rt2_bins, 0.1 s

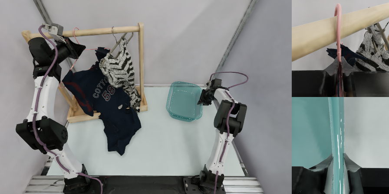R 518 -414 63, 52 8 -85, -26 -93 -25, 16. L 532 325 502, 88 -46 14, -46 -89 2, 4. Camera -111 -7 825, 67 0 -74, 1 -100 0

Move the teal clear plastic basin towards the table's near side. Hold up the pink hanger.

0 128 128 132 128 128 128 255 126 128 135 128 128 128 255
